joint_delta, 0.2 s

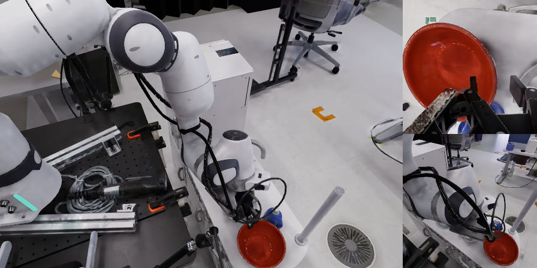R joints 12 77 -21 -99 -1 176 -2, 559 -153 98, 5 -34 -94, -17 92 -35, 44. Camera 288 -472 965, 22 63 -74, 94 -33 0

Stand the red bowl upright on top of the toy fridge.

R475556509570501495498501
